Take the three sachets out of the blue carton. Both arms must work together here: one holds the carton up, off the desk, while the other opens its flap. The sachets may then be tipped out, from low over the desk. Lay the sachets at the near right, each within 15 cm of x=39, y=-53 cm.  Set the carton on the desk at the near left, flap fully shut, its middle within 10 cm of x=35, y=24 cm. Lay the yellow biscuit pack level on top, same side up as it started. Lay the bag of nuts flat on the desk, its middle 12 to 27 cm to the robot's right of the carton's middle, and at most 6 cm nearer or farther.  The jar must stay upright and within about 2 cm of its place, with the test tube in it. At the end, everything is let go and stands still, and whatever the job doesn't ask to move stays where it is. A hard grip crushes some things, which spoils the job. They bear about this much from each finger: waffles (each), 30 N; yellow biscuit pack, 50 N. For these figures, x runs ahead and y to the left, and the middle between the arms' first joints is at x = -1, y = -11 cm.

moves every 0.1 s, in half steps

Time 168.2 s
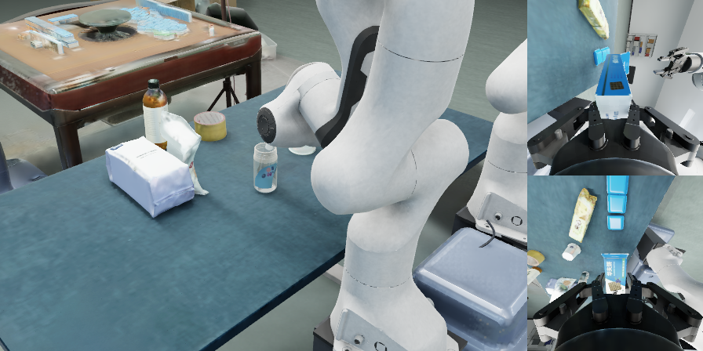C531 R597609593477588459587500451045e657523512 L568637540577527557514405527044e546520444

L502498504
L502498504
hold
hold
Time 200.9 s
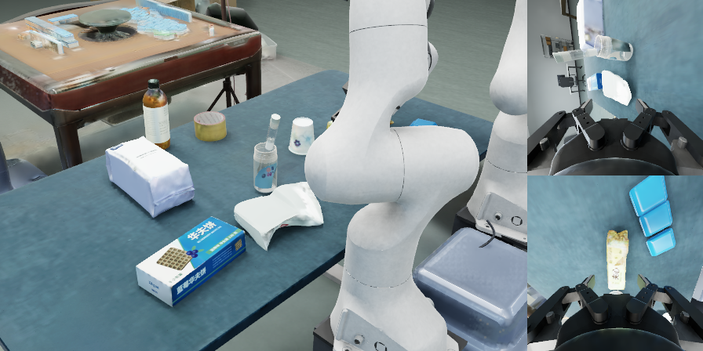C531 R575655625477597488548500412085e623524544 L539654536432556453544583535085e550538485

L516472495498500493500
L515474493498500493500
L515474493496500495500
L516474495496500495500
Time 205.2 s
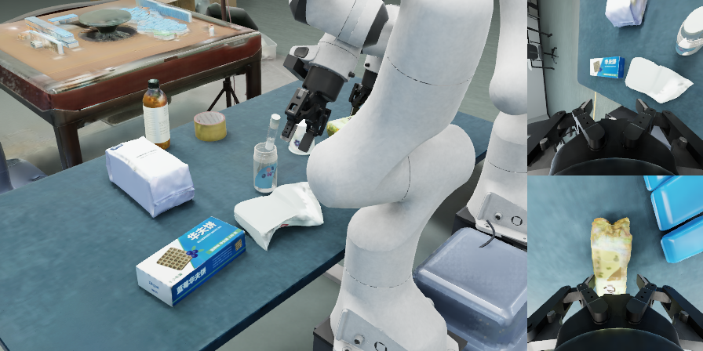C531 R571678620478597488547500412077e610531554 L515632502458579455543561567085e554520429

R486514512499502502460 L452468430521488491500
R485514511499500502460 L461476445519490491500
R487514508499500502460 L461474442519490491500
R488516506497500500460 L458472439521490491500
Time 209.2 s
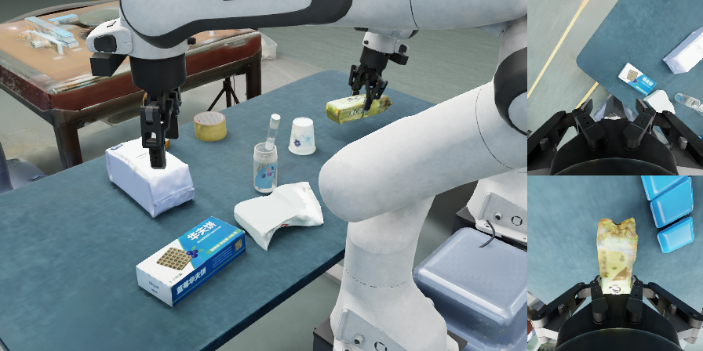C531 R568663624476597490548502412049e617526548 L464600439499600501507499600085e575539388

R505482479 L497492488
R505482479 L497492488
R503482482 L495492489
R502486487 L498494493
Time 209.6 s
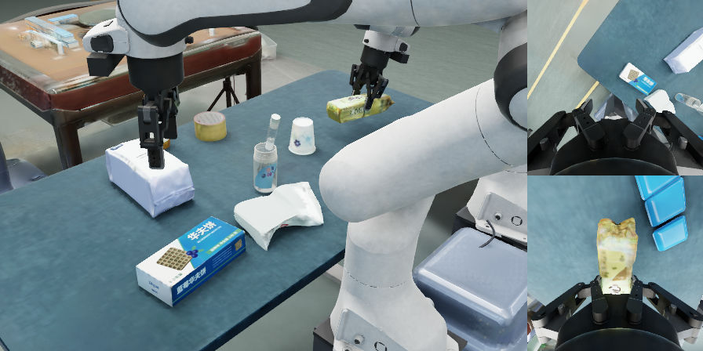C531 R569662622477597488547500412049e618526547 L464600437499600501507499600085e574538389

R503492492 L498496499
R502498497
hold
R500504503
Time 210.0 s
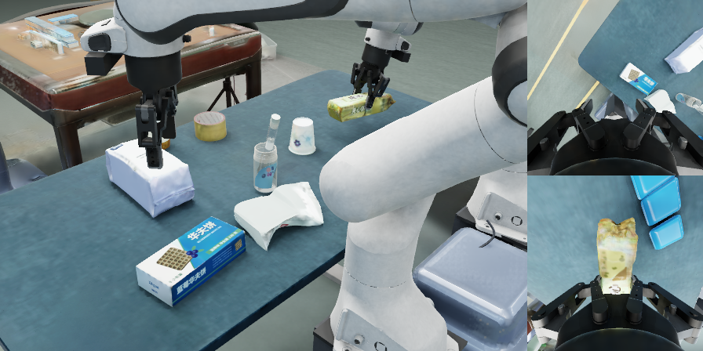C531 R569660621477596488547500412049e620525546 L464599437500600500507500600085e574537390

R499504504
R499504504
R499504504
R499504504
R499504504
R499504504
R499504504
R499504504
R499504504
R499504504
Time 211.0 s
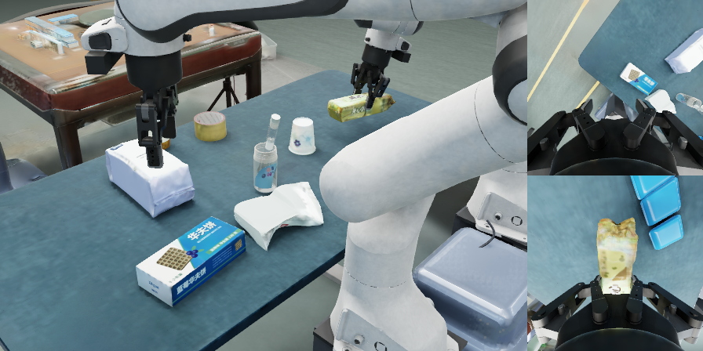C531 R569661621477597487547500412049e620525546 L464599437500600500507500600085e574537390

R499502504
R496502505
R496500505
R498500503
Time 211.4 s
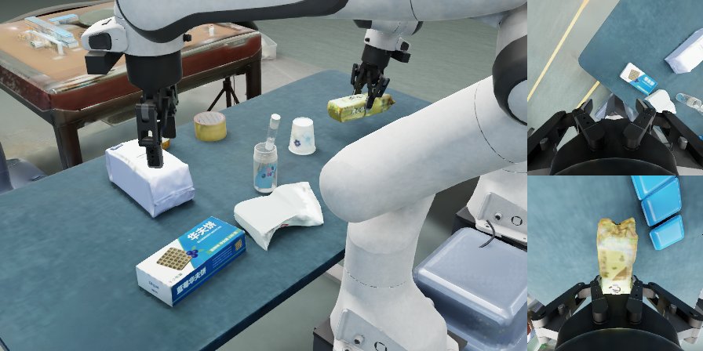C531 R569661621477597487547499412049e619525546 L464599437500600500507500600085e574537390

hold
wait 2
R501492471502492501490
R504486441502486501490
R506480413502480501490
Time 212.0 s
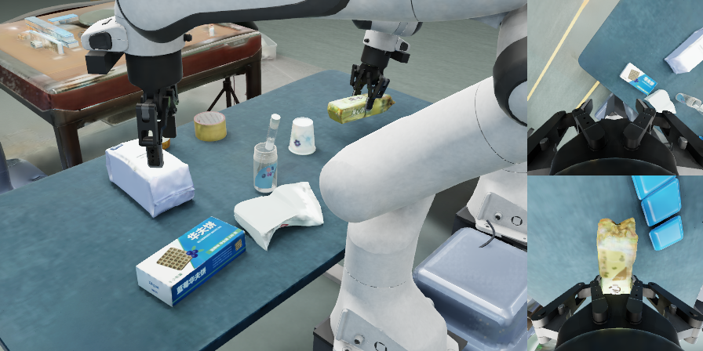C531 R569661619479597487550499413049e620525545 L464599437500600500507500600085e574537390

R507476419500482503490
R504470409502484504490
R503466404502482504490
R504466392502482504490
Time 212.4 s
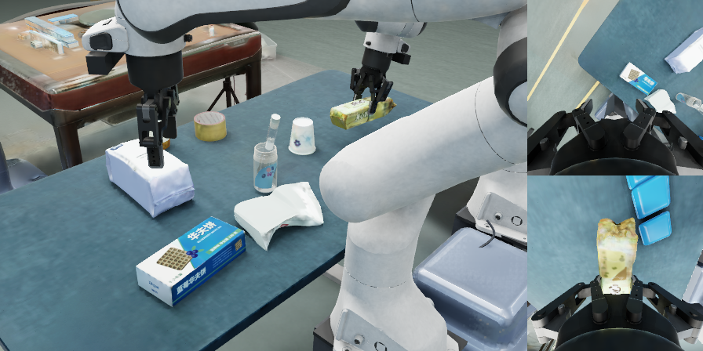C531 R569659608481597484558498418049e624523540 L464599437500600500507500600085e574537390

R503472411502486504490
R497474409502490504490
R489476406502494504490
R483478398503494502490
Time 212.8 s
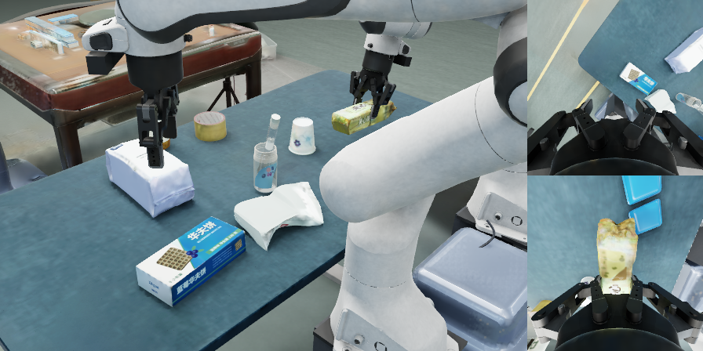C531 R567657597481597482564498423049e630521534 L464599437500600500507500600085e574537390

R486480418
R483482418
R480484416505498504490
R474484407
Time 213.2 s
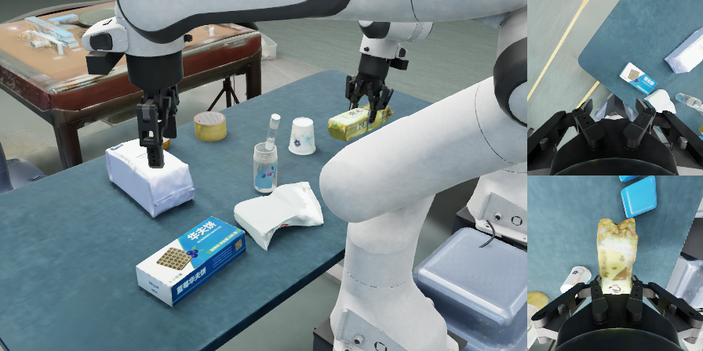C531 R563656586482597482566498425049e633520529 L464599437500600500507500600085e574537390

R481486424
R478488422
R473488421
R466488411502502504490
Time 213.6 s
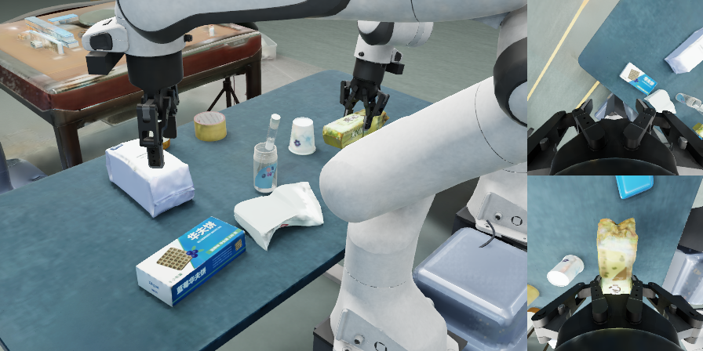C531 R558655575483597482567498426049e636520526 L464599437500600500507500600085e574537390

R474490427502504504490
R471490424501504506490
R469490423501506506490
R464490414501506506490
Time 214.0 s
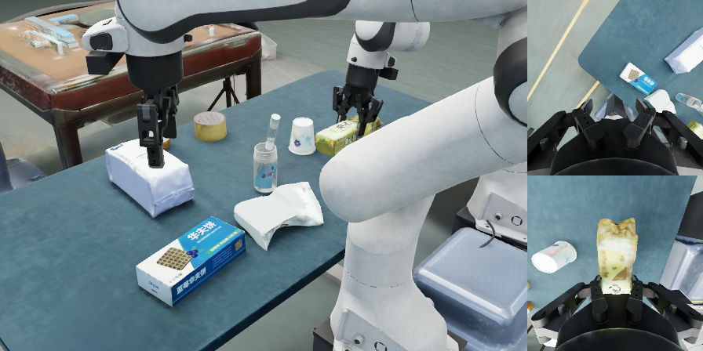C531 R553655565483597482568498427049e636520524 L464599437500600500507500600085e574537390

R473492431501506506490
R472492430501506506490
R470492426501506506490
R464492417502506504490
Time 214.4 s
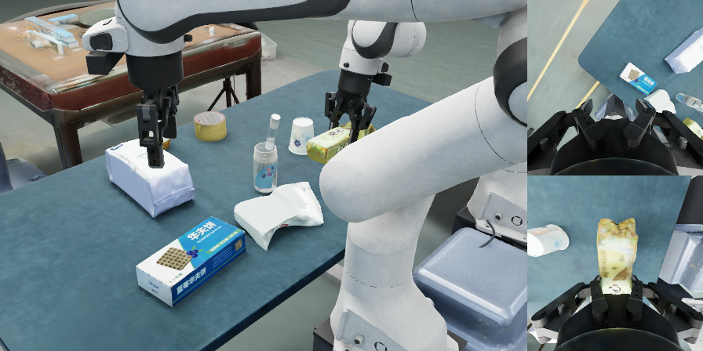C531 R547655555483597482568498427049e636520522 L464599437500600500507500600085e574537390

R474494434502506504490
R471494432502506504490
R469496430501506506490
R461496422501508506490
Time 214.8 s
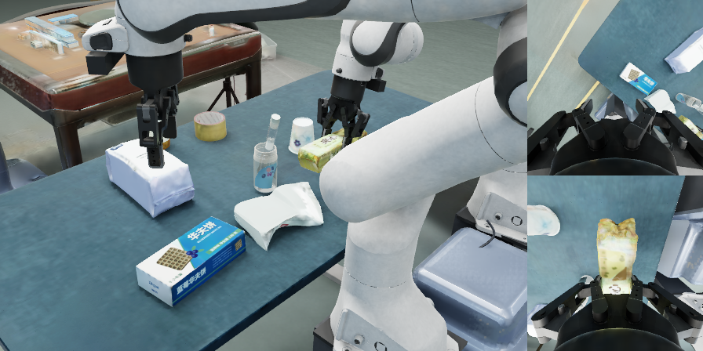C531 R542654544482597482568499427049e635520521 L464599437500600500507500600085e574537390

R470498439500506503490
R464500437500506503490
R458500435500506503490
R449502428499506502490
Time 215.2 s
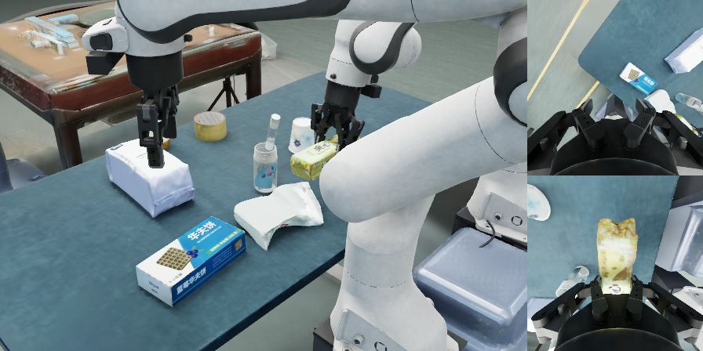C531 R537653534482597483568500427049e634520519 L464599437500600500507500600085e574537390

R459502441499506502490
R453504439
R449506438
R440504429
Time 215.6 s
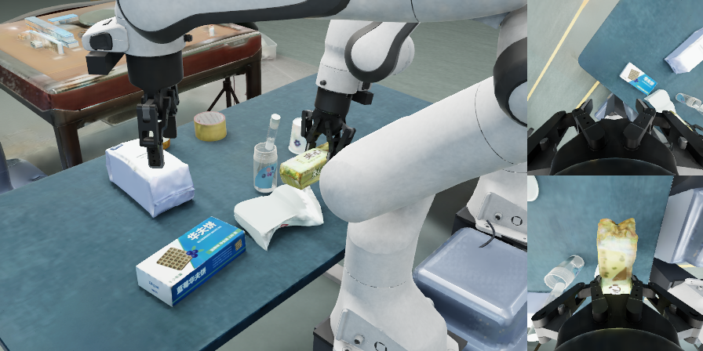C531 R531653526482597483568500427049e630520519 L464599437500600500507500600085e574537390

R451506445
R450506443499502502490
R444506444
R436506438
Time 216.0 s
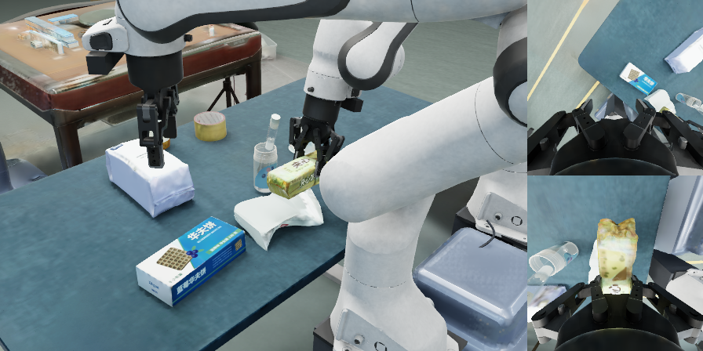C531 R523653516482597482568499427049e624521519 L464599437500600500507500600085e574537390

R448506450502502501490
R443508449502500501490
R437508447
R429508441500500503490
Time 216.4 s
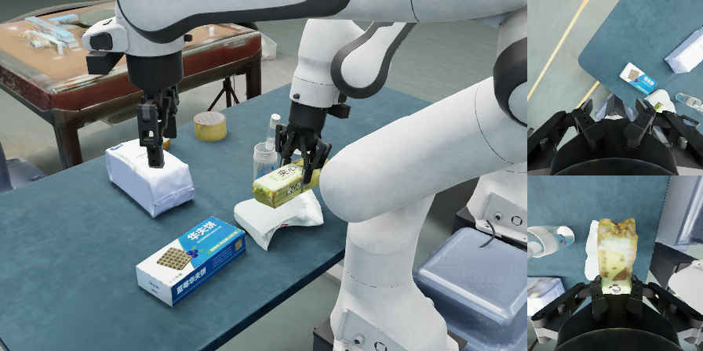C531 R516653508482597483569500428049e617522520 L464599437500600500507500600085e574537390

R441508452
R438508450499500502490
R432508451500498500490
R422508443
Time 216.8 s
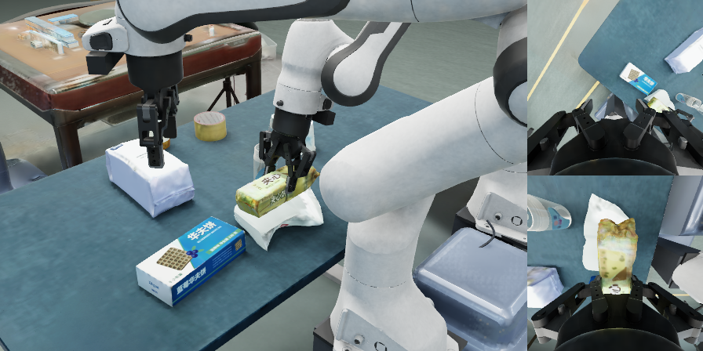C531 R508654501482597482571500429049e611524520 L464599437500600500507500600085e574537390

R437508454
R435510453498498499490
R431510455498496499490
R420508450498496499490
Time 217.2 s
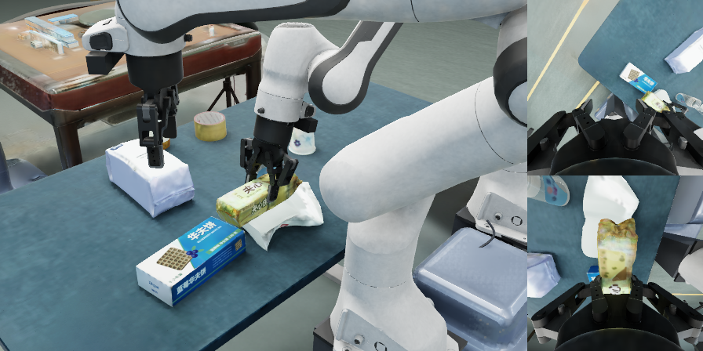C531 R497654493481596482573501431049e602527521 L464599437500600500507500600085e574537390

R438506462
R434508462500496497490
R429508461
R420508457501494496490
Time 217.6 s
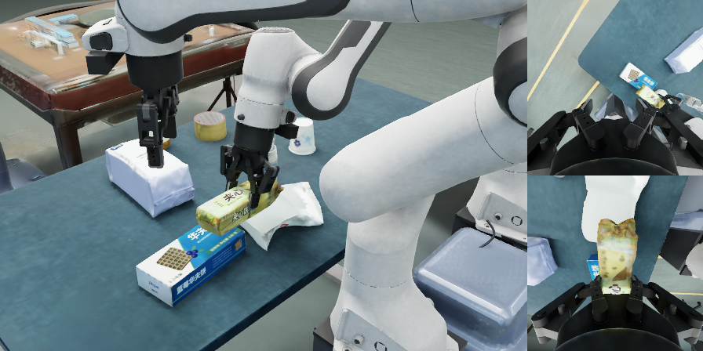C531 R488655487481596481575501434049e594532521 L464599437500600500507500600085e574537390

R436506466
R432508465
R425508463501496496490
R416508456502496497490
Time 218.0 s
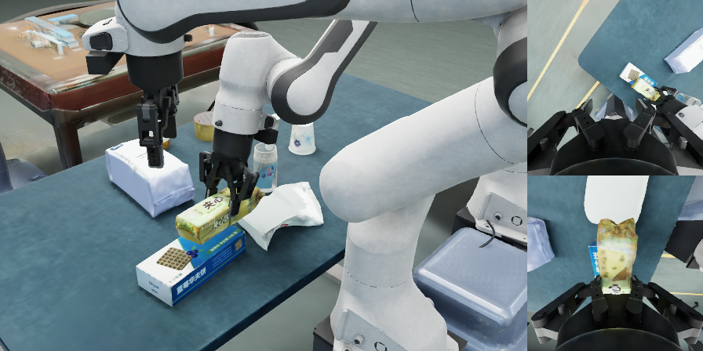C531 R478655481482596480577501436049e587537520 L464599437500600500507500600085e574537390

R433506463
R433522463501496498490
R433536466
R444536474501498496490
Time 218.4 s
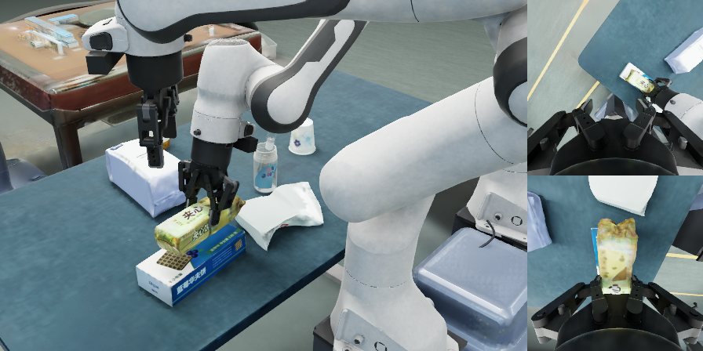C531 R469657475483596479579501438049e580543518 L464599437500600500507500600085e574537390

R460546483
R474554491
R487550498
R490544500
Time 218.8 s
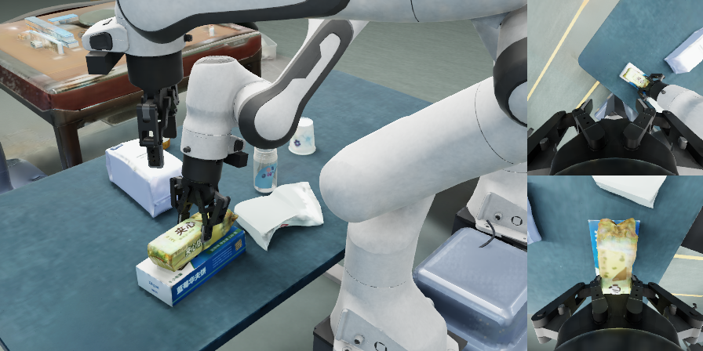C531 R467665474485597479579499439049e574549517 L464599437500600500507500600085e574537390

R491524499502500501537
R488510499502500504537
R490508497502500504537
R491508499502502504530
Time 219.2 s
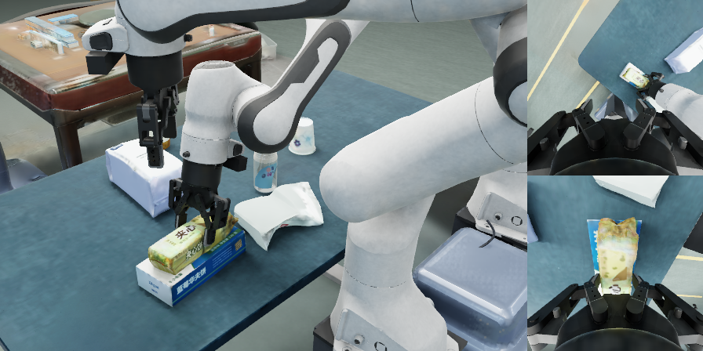C531 R466667474486597479579499439069e573550517 L464599437500600500507500600085e574537390

R491506499502502504521
R491506499500502503512
R493504500
R496502499
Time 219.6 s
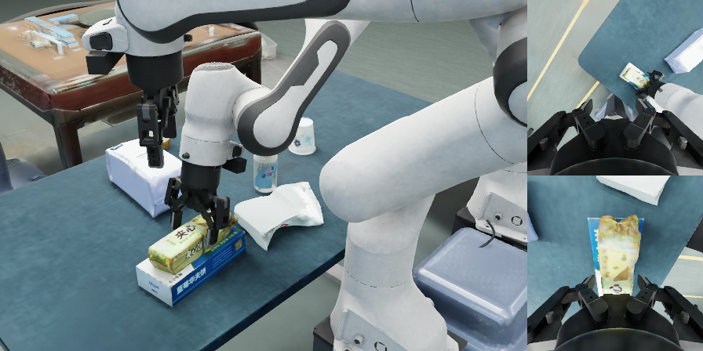C531 R466667474484597479579500439085e573550517 L464599437500600500507500600085e574537390

hold
hold
hold
hold
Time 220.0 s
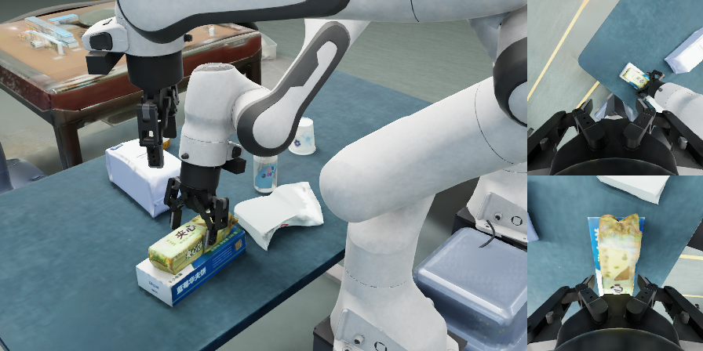C531 R465667474484597479579500438085e573550517 L464599437500600500507500600085e574537390

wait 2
R507456510
R516414519
R524372528
R538344535
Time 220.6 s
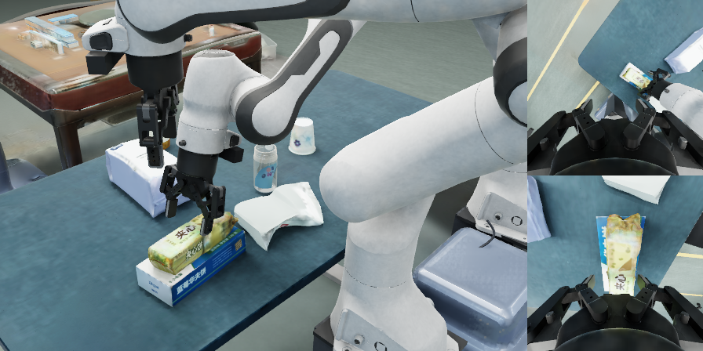C531 R463658475481596480579502438085e576547517 L464599437500600500507500600085e574537390

R545376530
R549422518499498494500
R549468508499498492500
R544498500497498490500
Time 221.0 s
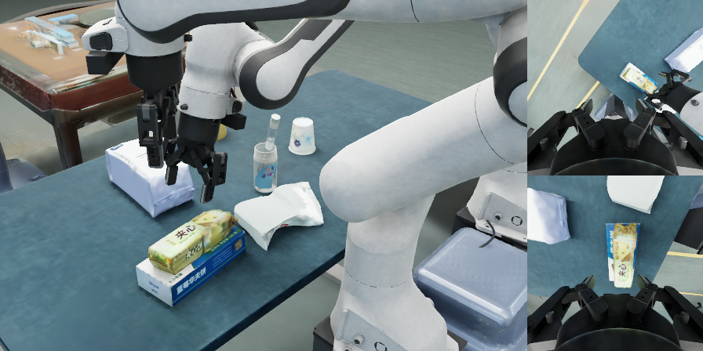C531 R464645478480596482578504438085e582541518 L464599437500600500507500600085e574537390

R540506499497498490500
R533500499496498492500
R527494500496498495500
R519488501
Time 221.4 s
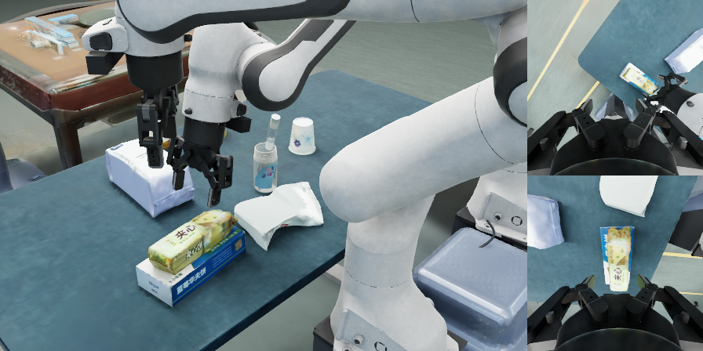C531 R468647478483597480578501437085e583540518 L464599437500600500507500600085e574537390

R512488504
R506492502
hold
hold
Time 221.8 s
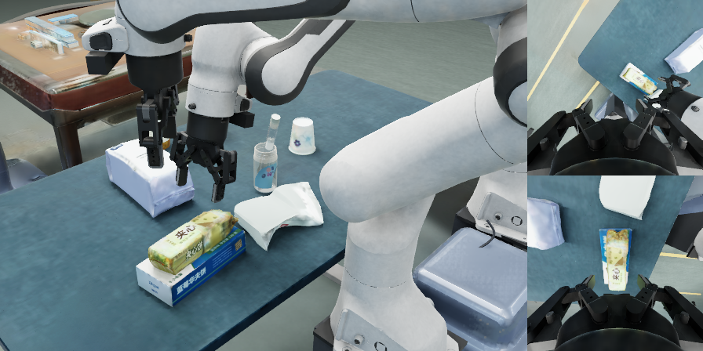C531 R469645479484597480579500438085e584539519 L464599437500600500507500600085e574537390

R497504498
R496504499
R496502499
R494502498
R494502498
R494502498
R494502498
R494502498
R494502498
R494502498
R494502498
R494502498
R494502498
R496502499
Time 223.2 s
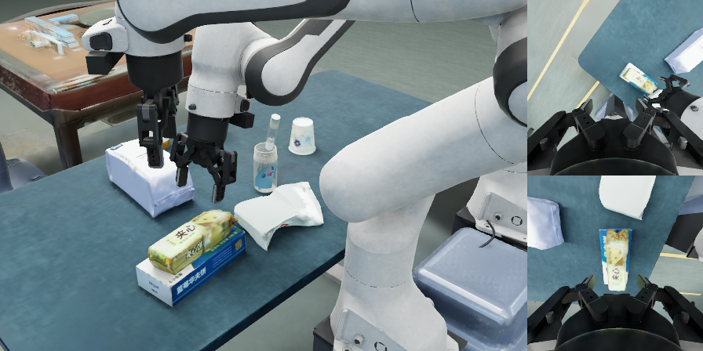C531 R469645478484597480579500438085e584539519 L464599437500600500507500600085e574537390

R496502499
hold
hold
hold
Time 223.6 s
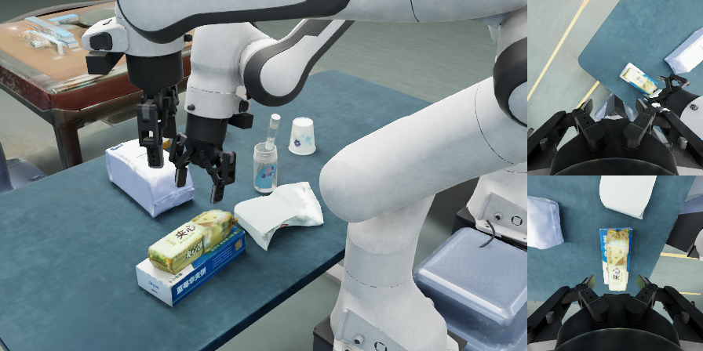C531 R469646478484597480579500438085e584539519 L464599437500600500507500600085e574537390

hold
hold
hold
hold
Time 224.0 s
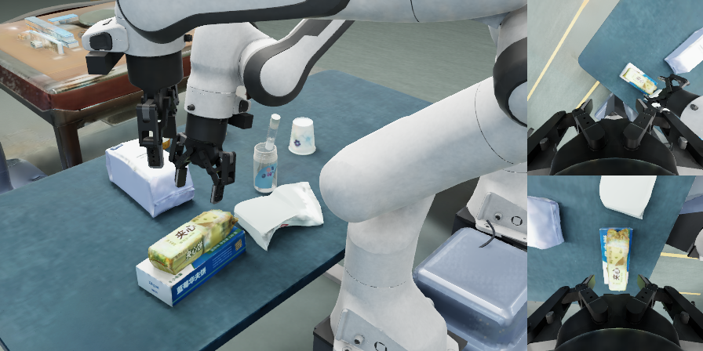C531 R469646478484597480579500438085e584539519 L464599437500600500507500600085e574537390

hold
hold
hold
hold
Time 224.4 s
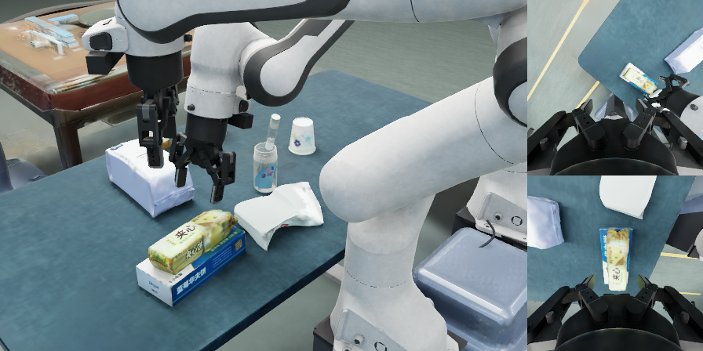C531 R469646478484597480579500438085e584539519 L464599437500600500507500600085e574537390

done
